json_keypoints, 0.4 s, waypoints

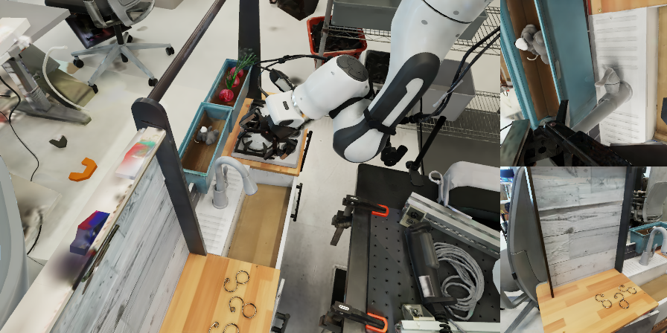R 629 -194 300, 59 4 -81, -81 4 -59, 88. Camera 453 380 945, 19 -61 -77, -95 -30 0
{"arm": {"points": [558.2, -198.5, 397.1, 672.5, -196.1, 331.9, 585.0, -191.3, 268.4]}}

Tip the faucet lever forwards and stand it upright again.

{"arm": {"points": [560.7, -199.4, 395.4, 675.2, -196.9, 330.4, 587.7, -192.3, 266.7]}}
